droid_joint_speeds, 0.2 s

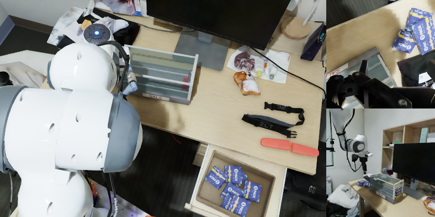R joints -50 13 69 -144 -10 161 42, 477 209 220, 14 21 -97, 24 94 24, 88. Camera 49 -212 1122, 39 17 -90, 40 -92 0

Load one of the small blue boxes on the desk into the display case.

[1.23, 0.07, -1.14, 0.10, -1.19, 0.25, 0.90, 0.00]
